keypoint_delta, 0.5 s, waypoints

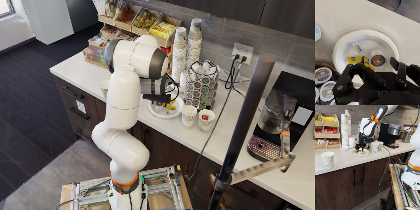R 12 979 1080, 5 99 16, -95 0 31, 77. Camera 1022, 0 67 74, 100 0 0

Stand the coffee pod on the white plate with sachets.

R499495498497500501506500498
